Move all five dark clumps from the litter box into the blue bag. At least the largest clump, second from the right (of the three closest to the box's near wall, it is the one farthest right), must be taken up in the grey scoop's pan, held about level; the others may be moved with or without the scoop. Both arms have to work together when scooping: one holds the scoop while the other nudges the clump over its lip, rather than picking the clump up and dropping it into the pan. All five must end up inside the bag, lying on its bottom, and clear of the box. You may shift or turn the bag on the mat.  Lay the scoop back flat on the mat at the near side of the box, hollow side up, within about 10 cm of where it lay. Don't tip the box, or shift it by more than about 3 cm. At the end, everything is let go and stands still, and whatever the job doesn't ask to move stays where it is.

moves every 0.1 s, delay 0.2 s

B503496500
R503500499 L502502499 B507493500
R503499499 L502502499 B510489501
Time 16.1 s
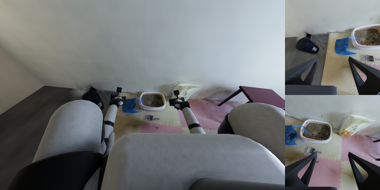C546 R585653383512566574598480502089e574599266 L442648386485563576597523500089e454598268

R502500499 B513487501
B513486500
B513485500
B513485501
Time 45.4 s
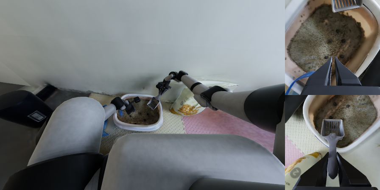C547 R540632375474594477431499573021e572562303 L483654344537590522554498416009e424588263

R495506505508497495490 L524518509498491505500
R497512501506497494490 L528519507497492504500
R500521499506498493490e501502498 L532520505497493503500
R497527499507498493490e501505497 L528522507497492505500
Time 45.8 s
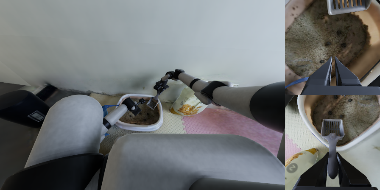C547 R536633377483597484427498568021e571558304 L492662345529593521563498422009e436596268

R496527499508497493490 L531523506496492504500
R497515500505498497490 L522512504498495502500
R497517498504498498490 L517512505499497501500
R499522499504499497490 L512518505499497502500
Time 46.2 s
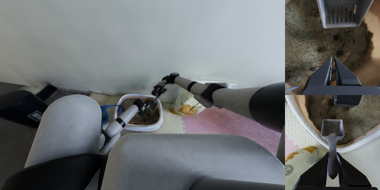C547 R535642376492599492425499566021e571560303 L502671346522596518571497430009e451601273

R497523497503499497490 L515520505499496501500
R496519496502499498490 L513513506500497501500
R497514498 L509512505e511499507
R500512499501500499490 L505511505
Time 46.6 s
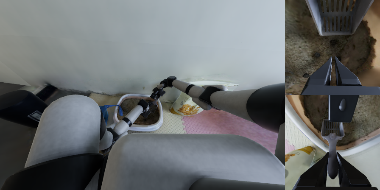C547 R534649376496600497423499564021e570563303 L507677347519597517574497433009e459602275

R500510499 L503509505
R500509499501501499490 L504506506
R501509500 L504505506
R501509499 L501506507
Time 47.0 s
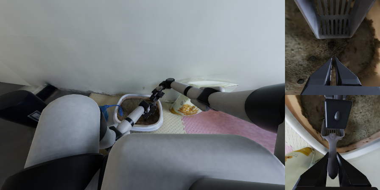C547 R534652375497600498423499564021e569564302 L509682347518597516574497433009e463602276

R500508499 L501506506
R501507499 L501504506
R501505500 L501501505
R500503500 L500500505
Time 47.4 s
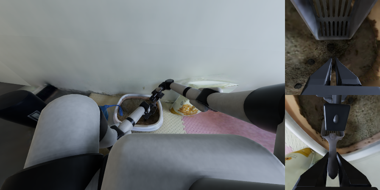C547 R534654375498600499424499565021e568565302 L510685348518597516574497433009e464602277

R500502500 L500499505
R500502500 L500499505
R500502500 L500499505
R501502500 L500500504
R501502500 L500500503
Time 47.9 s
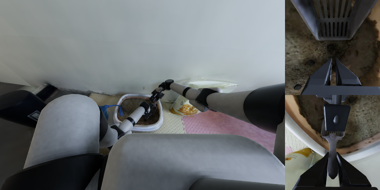C547 R534655375498600499424499565021e568565302 L510685348518597516574497433009e465602277

R501502500
R501502499
hold
hold
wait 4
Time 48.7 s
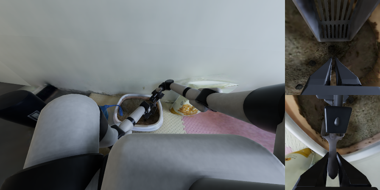C547 R534655375498600499424499565021e568566302 L510685349518597517575498433009e465602278

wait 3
L500504500
L500508500
L500508500
L500505499
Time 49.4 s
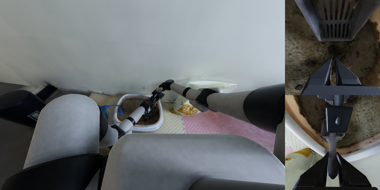C547 R534655375498600499424499565021e568566302 L510686349518597517575498433009e465602278

L501503500
L501503500
L501503500
L501503500
L501503500
L500503500
L501503500
L501503500
L500502501
R500505501 L502498505
R500509501 L503495509
R499508500 L505495511
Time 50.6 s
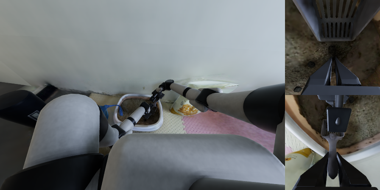C547 R534655375498600499424499565021e568566302 L510687349518597517575498433008e466601279

R500506499 L507497509
R500504500 L508501506
R500504500 L509502504
R500503499 L509501505
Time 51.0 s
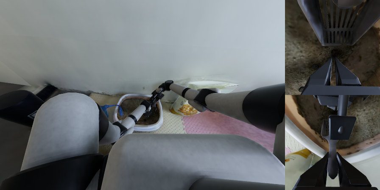C547 R534657375498600499424499565022e567566303 L511685353517597518575499434008e468600281

R500502499 L509502505
L508502505
R501502499 L508501505
R501502499 L508500504500500497500
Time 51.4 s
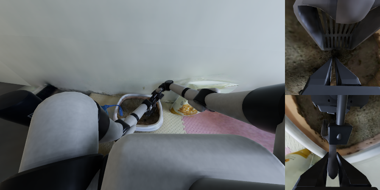C547 R534657375498600499424499565022e566566303 L513686355517597518575499434008e471598283

R501502499 L507500503501501497500
R501502499 L506500502503501495500
R501502499 L506498501505500493500
R501502499 L505499500507500492500
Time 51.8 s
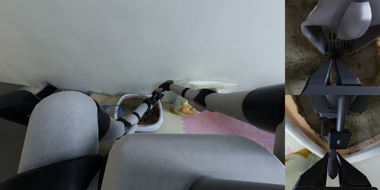C547 R534657375498600499424499565022e566566303 L515685358519596520575500434008e472598284

R501502499 L503503497507500491500
R501502499 L503504499508500491500
L504504502509499491500
L505504501507499492500
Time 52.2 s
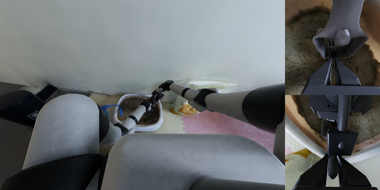C547 R534657375498600499424499565022e566566303 L518682361530590531574499433008e469601279

L504504499505500493500
L502502498503500496500
L501502495
L499497494
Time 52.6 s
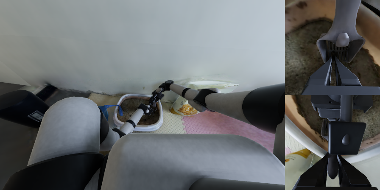C547 R534657375498600499424499565022e567566303 L519682363538583541574499433008e467604275

L498492494
L490494486495500503500
L486499477490500507500
R500498500 L484502475490503508500
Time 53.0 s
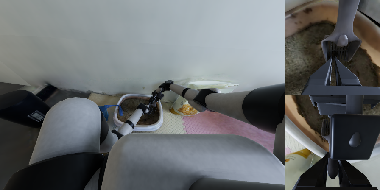C547 R534657375498600499424499565022e567566303 L518678363538583541575499434008e465605273

R499495499 L486502478492505506500
R500490499501501500490 L486500480493507505500
R500486502501502501490 L487502478493508505500
R502485501501504501490 L488502478493508505500
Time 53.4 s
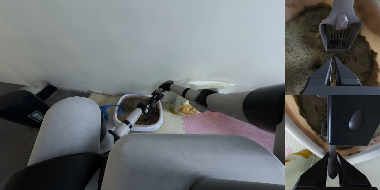C547 R533656374498600498424499564022e568566302 L512678354529591531573500431008e460604273

R503486499501506502490 L487502479493507505500
R501488495500507503490 L488501480494507506500
R503491492500509503490 L488501479493507506500
R503498485500511504490 L489503478493507507500
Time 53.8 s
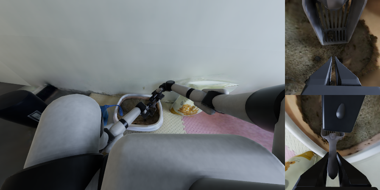C547 R533653371495600498427498569022e575566299 L506678347523595521566501425008e453601274

R503505480499514506490 L488505480493508508500
R504510479499514506490 L491507481493507507500
R504509484500511505490 L490508486494505506500
R500505490501507504490 L491508489496504505500
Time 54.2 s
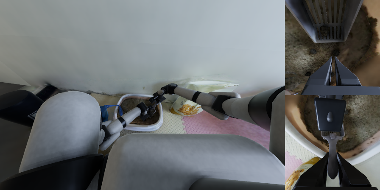C547 R533653363488599497440495580022e583567294 L503679340515598512558501418008e450598277

R498505497501504503490 L495510490497503503500
R497506501501503502490 L497512491497502501500
R498506503502502501490 L499511492497502501500
R497504504 L501509493497502500500
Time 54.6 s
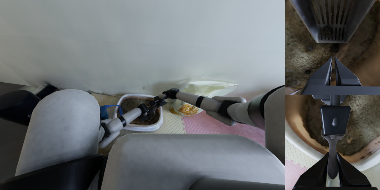C547 R533657357484599497447494585022e587569290 L500681338510599508554502416008e450596279

R497503504502501501490 L504507494
R499501505 L503505496
R501502506 L503506496
R501504508 L503507496
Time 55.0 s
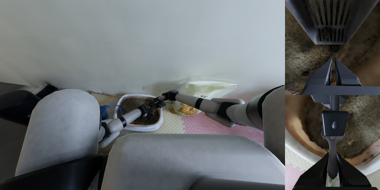C547 R531660355481598497448493585022e587571290 L499684336508599506553501415008e450596279

R501504507 L503506495
R500501507 L503504496
R500498508 L503503496
R500498508 L503503495
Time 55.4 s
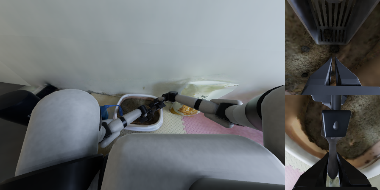C547 R532662355482598497449493586022e586572290 L499685337508599506552501415008e451596279

R500498507 L502503495
R500498507 L502503495
R501498506 L501503496
R501498505 L501503497
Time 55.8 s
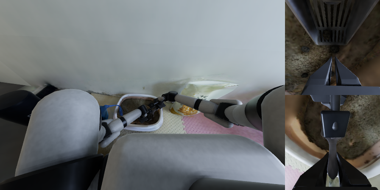C547 R531662355482598497449493586022e586572290 L499685337508599506552501415008e451596279

R501499503 L501502499
L500502499
hold
hold
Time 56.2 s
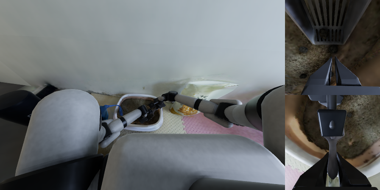C547 R531662356482598498449492586022e586572290 L500685336509599505552500415008e451596279

R500501501 L504502502
R500502501 L508503504
L510503505
L511501506
L509501506
L508501507
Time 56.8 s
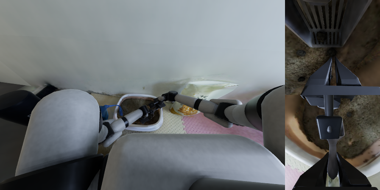C547 R531662356482598498449492586022e586572290 L502687336509600504552499415008e454596280

L507499507
L507498507502500499500
L508496508504500495500
R499501499 L509494508506500492500
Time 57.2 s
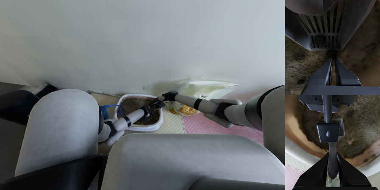C547 R532662357482598498449492586022e586572290 L504688337508600504552499415008e456597281

R498501498 L509493508508500490500
R498502498 L508494506508500489500
R500503498 L503500503507499489500
R499502498 L501504503507499490500
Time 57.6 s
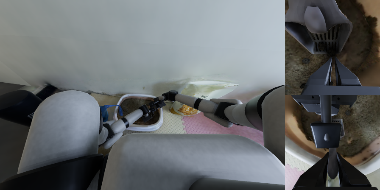C547 R532662358482598499449491586022e586571290 L509684340521597512551500414008e453598277

L503504503506499492500
R501502499 L504502502504499493500
R501502499 L503500502503499495500
R500502499 L501500500502499497500
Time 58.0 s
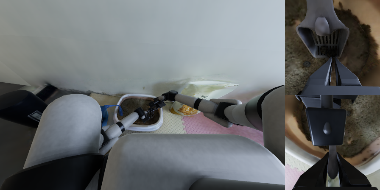C547 R532662358482598499449491586022e586572290 L510684342534592520551500414008e449600272

R500502499 L496494500
L493488500
L485490495497499506500
L477495490494499512500
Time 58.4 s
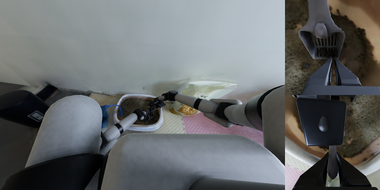C547 R532662358482598499449491586022e586572290 L512683341538590521551499414008e448601270

R500498500500501500490 L477496498495503510500
R500494500 L481494509497507507500
R500489500500502500490 L479496516498511506500
R501486501500503500490 L478497517499513506500
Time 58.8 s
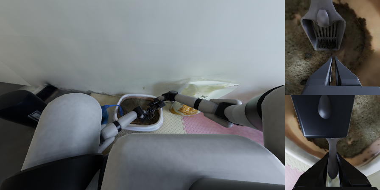C547 R532662357482598499449492586022e586571290 L505680339528595514549499413008e444597273

R501484502500506499490 L478496518499513506500
R500484502500508499490 L479496518499512506500
R498487499500510500490 L482496518500511506500
R499489498500512500490 L483496517500511506500
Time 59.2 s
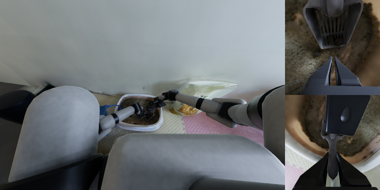C547 R531658356482598499455493589022e588570289 L498679344523597507533499405008e442589281

R500495497499514499490 L487498515499511506500
R499498496499515500490 L490499516500510505500
R497501494499516501490 L494500515500510504500
R496503493499516501490 L494502513500509504500
